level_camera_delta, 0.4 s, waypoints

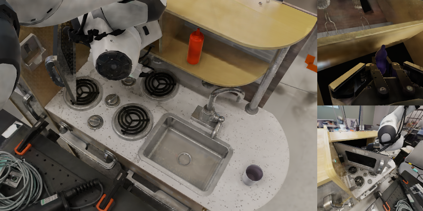R -81 630 647, 0 47 88, -91 -36 19, 25. Camera 913, 0 87 49, 100 0 0

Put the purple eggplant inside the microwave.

R500511500496500497475
